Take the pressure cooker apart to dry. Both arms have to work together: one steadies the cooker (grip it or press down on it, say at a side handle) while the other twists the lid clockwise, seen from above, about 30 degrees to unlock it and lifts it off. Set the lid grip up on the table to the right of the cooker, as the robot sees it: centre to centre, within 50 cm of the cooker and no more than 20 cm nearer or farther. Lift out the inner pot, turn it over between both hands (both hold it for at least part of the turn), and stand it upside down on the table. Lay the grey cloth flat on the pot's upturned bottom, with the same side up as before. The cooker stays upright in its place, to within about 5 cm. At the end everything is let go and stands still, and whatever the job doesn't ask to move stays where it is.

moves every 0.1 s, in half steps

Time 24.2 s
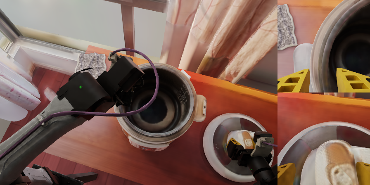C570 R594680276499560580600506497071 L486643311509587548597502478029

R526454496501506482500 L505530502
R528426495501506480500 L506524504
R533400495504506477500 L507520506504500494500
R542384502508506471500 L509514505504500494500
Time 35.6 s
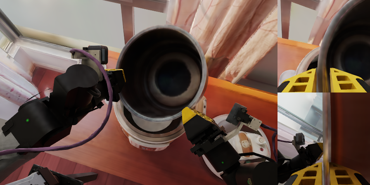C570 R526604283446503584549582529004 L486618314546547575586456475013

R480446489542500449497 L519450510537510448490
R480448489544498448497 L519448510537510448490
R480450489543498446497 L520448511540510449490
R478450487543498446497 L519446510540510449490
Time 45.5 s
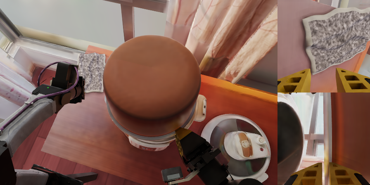C570 R523618273442510581496400509004 L441687329504588547504453588027

hold
hold
hold
hold
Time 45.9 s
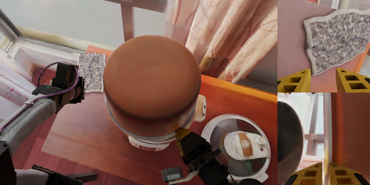C570 R523618273442510581496400509004 L441687329503588547504453588027

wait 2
L501512504
L502522506
L504542511502498499500
L506552519
L506538521506498498500
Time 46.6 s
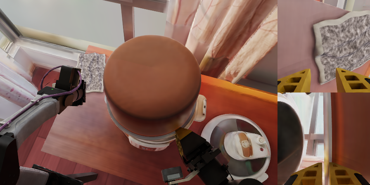C570 R523618273442510581496400509004 L440695328501590544505456590027

L508530525509498496500
L509520529511498496500
L509524527509498496500
L508522520507498497500
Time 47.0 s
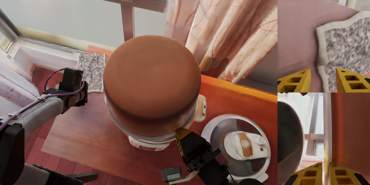C570 R523618273442510581496400509004 L440700330501590545504455589027

L507516519507498497500
L507512517509498496500
L507510517507498497500
L505512513507498497500
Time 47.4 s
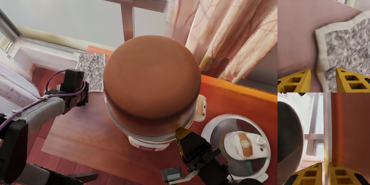C570 R523618273442510581496400509004 L441702331502588547504453588027

L506520509
L504526505
L504526499
L501526493
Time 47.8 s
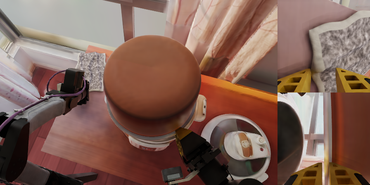C570 R523618273442510581496400509004 L441702334502586551503449586027

L502526488493498499500
L501526487491498499474
L501526487491498499474
L502520488493498499489
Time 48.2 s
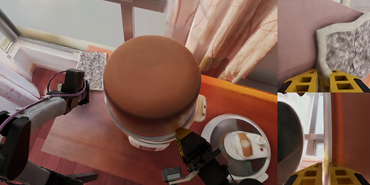C570 R523618273442510581496400509004 L441703334502586551503449586009

L501518487493500499492
L499516487494500500492
L500516489494500500493
L500516489494500500493
L500516489494500500493
L499516487494500500493
L499516487494500500492
L497516488492500501492
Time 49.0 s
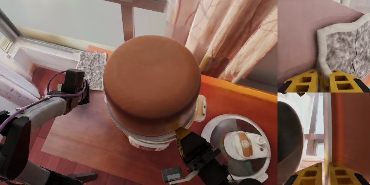C570 R523618273442510581496400509004 L441703334502586551502449586009

L497516488492500501492
L499516487494502500492
L500516489494502500492
L499516487494502500492
L499516487492502501492
L499516487492502501492
L499516487494502500492
L500516489494502500492
L501516487494502500492
L501516487492502501492
L495498487494502500492
L488478486496504500492
L480450487498508501492
L472422485500510500492
L471408488502510499492
L475386502511514496492
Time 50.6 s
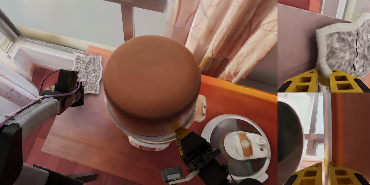C570 R523618273442510581496400509004 L436699329500589545503455589009

L477374512517516493492
L478372520519516493492
L473366524521516494492
L471368518521518494492
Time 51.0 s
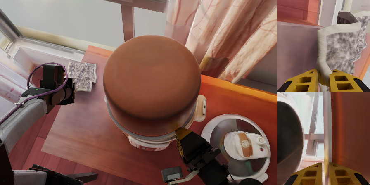C570 R523618273442510581496400509004 L430688328502589546505454589009

L465368514521520494492
L458368513523520493492
L455368512526520494492
L472388511524520495492
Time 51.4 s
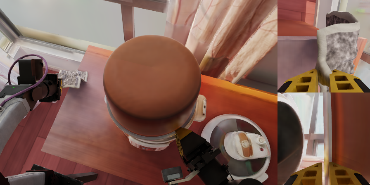C570 R523618273442510581496400509004 L420678328505588548507452588009

R486500502499498498497 L471390509525520497492
R469500504 L467386509525522497492
R443500508496492495497 L451376511526520496492
R423498512493488494497 L444366512531520496492
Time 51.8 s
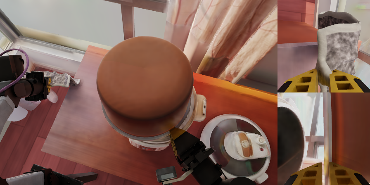C570 R517620273440512579494401511004 L411671327508587548508452587009

R414492515493488494497 L447366508532522498492
R415482515498490494497 L451370502530524499492
R417478514500492494497 L453370502530524499492
R419478513498494494497 L451372500530524499492
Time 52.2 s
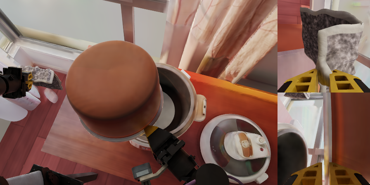C570 R502621274433517572490402514004 L400660327511585552510447584009

R417482514497494493497 L452380500528526500492
R418486509497494493497 L452390500525526498492
R417494508494494491497 L454396499523526499492
R417500503494494490497 L454396499523524499492
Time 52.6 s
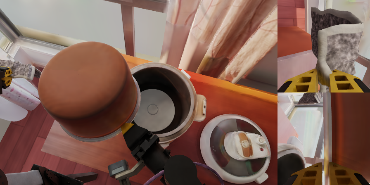C570 R488622275430522568485402516004 L388649326514582556513443581009

R416508501494496490497 L454394497523524499492
R417512497492496490497 L455392496523524499492
R419514496492496490497 L480414497522522500492
R418512494492498490497 L503434497520520501492
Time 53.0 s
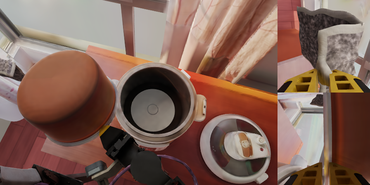C570 R474627274428529563478404519004 L378642325517580557516440579009

R421514495493498492497 L523448497517518500492
R420516494493498492497 L519448503518514501492
R429528496493498494497 L512446508520510503492
R436540498493500494497 L509444511521510504492
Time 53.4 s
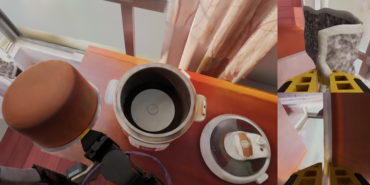C570 R462633272428536559472407522004 L380640325521580557518440578009

R454554499494502496497 L508450510519508505492
R465558503 L506462504514504503492
R478562505 L504476500510502503492
R489572504505502507497 L503482497507500501492
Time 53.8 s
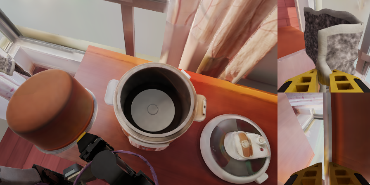C570 R458644272429540558469408525004 L381637326522577560520436574009

R493582505502502506497 L501484497506500504492
R493584503 L501486497504500505492
R491580506505500507497 L500492500
R491574506506500509497
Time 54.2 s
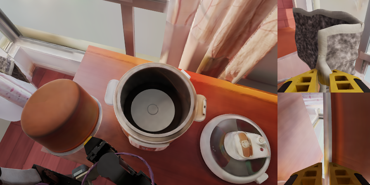C570 R459661271430542557467409526004 L381635325522575562521434572009

R492570507506500509497 L497502503
R493568505506500510497 L497502503
R491564506506500510497 L497502503
R491564506506500510497 L497502503
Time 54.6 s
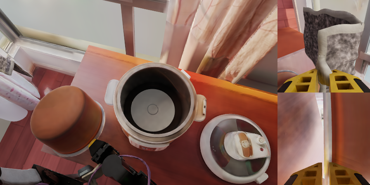C570 R459675271430542557467409526004 L381635325522575562521434572009

R489556509506500509497 L497502503
R487550512506500509497 L497502503
R494546507501500504497
R504556499497500497497
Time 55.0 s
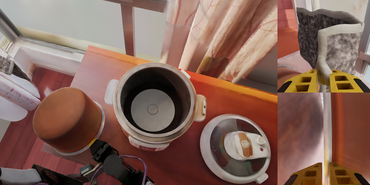C570 R457682273428538558470408524004 L381635326521575562522434572009

R511566491491500489497
R516580487487500484497
R519592484482500477497 L498504501
R523604482479500474497 L497504499
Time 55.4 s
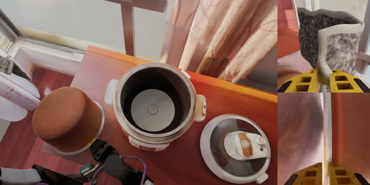C570 R457683273428536559472407522004 L381634326521575562522434572009

R526614479475500469497 L497504499
R527624476471500466497 L497504499
R529624475471500464497 L498504501
R531630475468500463497 L500504500
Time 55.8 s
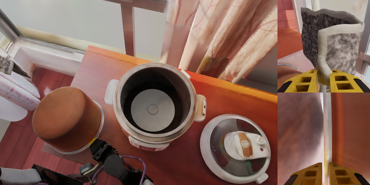C570 R456684274427535559473406522004 L381634326521575562522434572009

R533636474466500460497
R534640471466500458497
R536640471466500458497
R537638470466500458497
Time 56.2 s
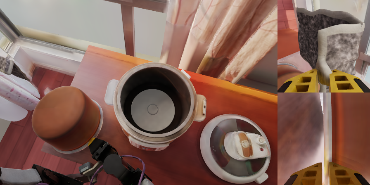C570 R455684274427534559473406521004 L381635326521575562522434572009

R539638467466500458497
R539636467466500458497
R539638467464500458497
R539638467464500458497
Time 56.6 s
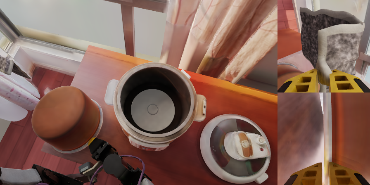C570 R455684275427534560473406521004 L381635326521575562522434572009

R538634465464500458497
R542636464463500457497
R543636463462500455497
R545638462462500453497
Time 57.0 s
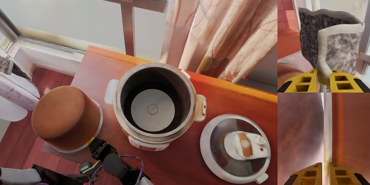C570 R455686275427534560473406521004 L381635326521575562522434572009

R545632462462500455497
R546630460462500455496
R546628460462500455496
R546626460462500455496
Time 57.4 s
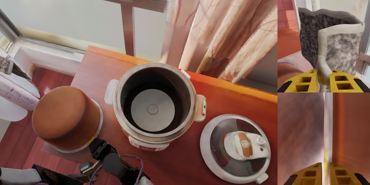C570 R455687275427535559473406521004 L381635326521575562522434572009

R546626460462500455496
R544624461462500455496
R544624461463500457496
R546622460463500457496
R546620460463500457496
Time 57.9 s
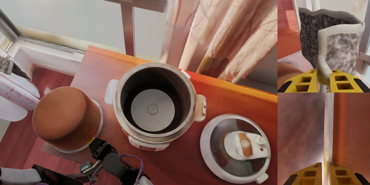C570 R455689275428536559472407522005 L381635326521575562522434572009

R545614462464500458496
R545610462466500460496
R543604463466500460496
R542598464468500463496
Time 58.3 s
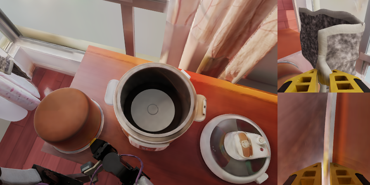C570 R456692274429540558468409525006 L381635326521575562522434572009

R540590466471500464495
R536580471475500469495
R533568474479500474495
R526554479483500479494
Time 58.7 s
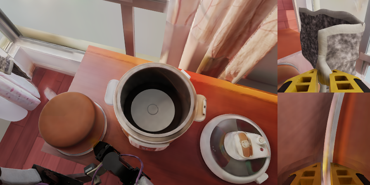C570 R459699272433551554460414532007 L381635326521576562522434572009

R517536484487500484494
R510518492492500490494
R508516493493500492494
R510516494493500492494
R508516493493500492494
R509516494493500492494
R508516493494500491494
R508516493494500491494
R508516493494500491494
R510516494493500492494
R510516494493500492494
R509516494493500492494
R506504498494500491514
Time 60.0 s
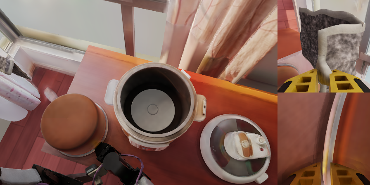C570 R459701271434553554459415533007 L381635326521576562522435572009

R501492504494500491508
R501494502494500491505
R504500500494500491500
R509496496496500495500 L514498497
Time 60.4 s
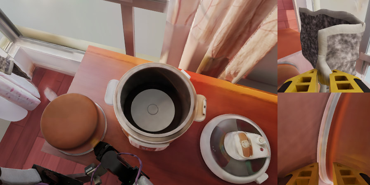C570 R459700271435555553457417535013 L381635325521576562522435573009

R516494491 L528498495498498501492
R526490483 L554494489496498501492
R535486475 L576478486
R538478472 L589462481501498508492
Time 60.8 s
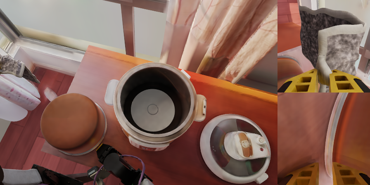C570 R463701268437558552455419537012 L389639325524579557521439576009

R537472474501502502500 L588454477504496509492
R539450474496506506500 L576462480501494508492
R541426473493512509500 L565472480499492507492
R537410474492516512500 L553478483499490507492
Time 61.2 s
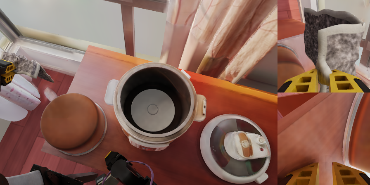C570 R473702260443567547450426545012 L403636323523580555524440577009

R529388482494518517500 L551480482499490507492
R517364493502520527500 L551478482500492506492
R509348501506522532500 L551474482502492506492
R510346504508524536500 L558474479502492506492
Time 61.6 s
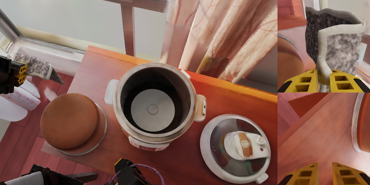C570 R482694253449574544453433558012 L413635322522582553524443579009

R514350503507526534500 L568474477500492506492
R521356504507528534540 L576472476500490506492
R527358508507532534540 L576474474499490507492
R532360515509536537540 L571474473499486507492
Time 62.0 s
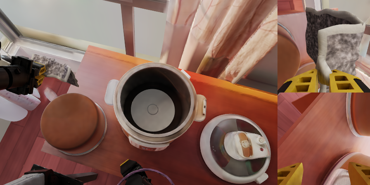C570 R491685248454576545463437568057 L428634320522584550527446579009

R535358518509540539540 L568474470499486507492
R539356527512544540531 L563478470498484505492
R541354533515544542511 L559478470500484504492
R540352540517546543500 L533498469502484506492
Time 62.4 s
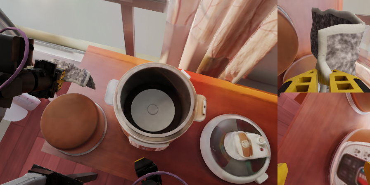C570 R503679246462579548480442579091 L442636317520587545528450582009

R515362543523534540500 L508496477504484505492
R515362543525534540500 L491516478506486504492
R524360542525538540500 L483524474510488503492
R512362545529530540500 L487514477512492502492
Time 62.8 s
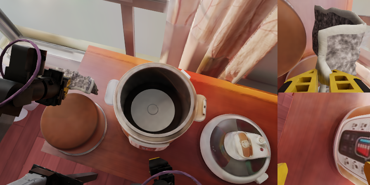C570 R512674245469581550496446584091 L443643312517589542526455585009

R518354545532534541500 L487510477514494503492
R526356543529536540500 L485502474516496502492
R515364543530530537500 L486500476514496503492
R524360544532532537500 L482500466513496501492
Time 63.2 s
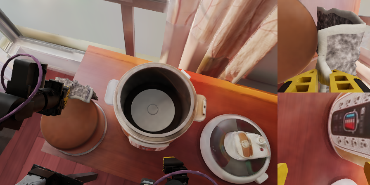C570 R520668246474581552512449585091 L441648307517589543525454585009

R532360541530534537500 L480500461515496500492
R547352541530542537500 L476510445512496502492
R525362540534530536500 L481498463512498502492
R522366534533528534500 L481498463512498502492
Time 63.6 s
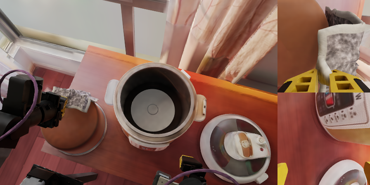C570 R529662247483582554531452582091 L439651300517588545525452584009

R532370532531530535500 L478506457510496503492
R547360535531536535500 L474518441508498503492
R549354536534538536500 L473516438508498503492
R546358533533534534500 L475516443508498503492
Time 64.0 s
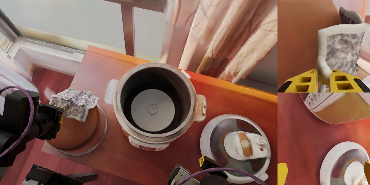C570 R541654247491584554552457574091 L437655291518586547524450583009

R547364531532534530500 L476520447504498505492
R549368532530534527500 L477524449
R550372534531532524500 L475526450
R550378534532530521500 L475526450
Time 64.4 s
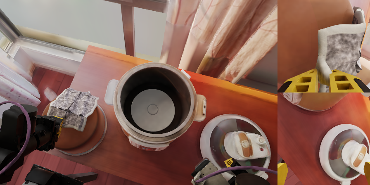C570 R553645247498586551572466560091 L435659285518586548524448582009

R545382531533526519500 L477524453
R532388532538518513500 L478518461
R512400534540506508500 L479518463
R497412536542498502500 L479518463
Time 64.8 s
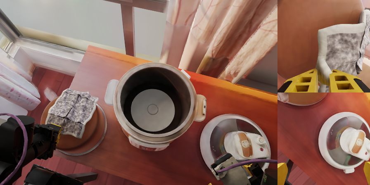C570 R559642246499589546582474551091 L434662280518585550524447581009

R493416537545494499500 L479520463
R495412541547494498500 L482514471
R496412543549494498500 L483510474
R496410545551494497500 L484510476
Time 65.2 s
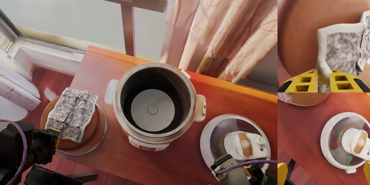C570 R559640246498588547582475551091 L433664276518585550524448582009

R498420542546496497500 L484510476
R501434540541496494500 L483510474
R505452539530498494500 L485510474
R507470538522498495500 L488510475
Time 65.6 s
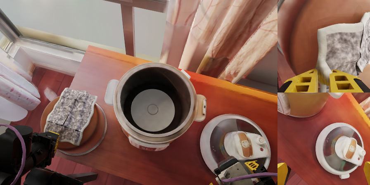C570 R558633247497582558582469549091 L431666274517585550524447582009

R506480532516500496500 L490508480
R506484526514500497500 L491504484
R506490519507500497500 L493502488
R503496512 L493500488
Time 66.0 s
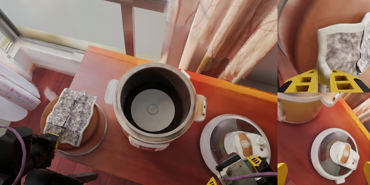C570 R558631251498578563581465546091 L431667274516585550524448582009

R502500506 L493500488
L493500488
L494500490
L497502493
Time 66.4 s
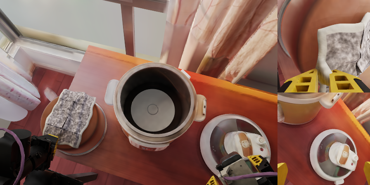C570 R558631251498577563581464546091 L430667272516585550524448582009

L499500496
hold
hold
hold
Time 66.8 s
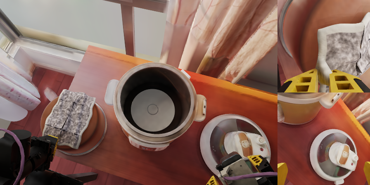C570 R558631251498577563581464546091 L430667272516586549524448582009

L499498503502498499523
L499498503502498499522
L499498503502498499517
hold
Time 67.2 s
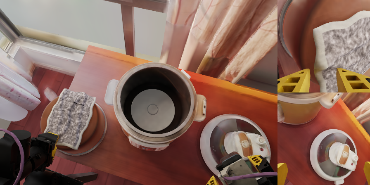C570 R558631251498577563581464546091 L430667272516585550524448582029

hold
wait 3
L497496497
L497490493
L493482483
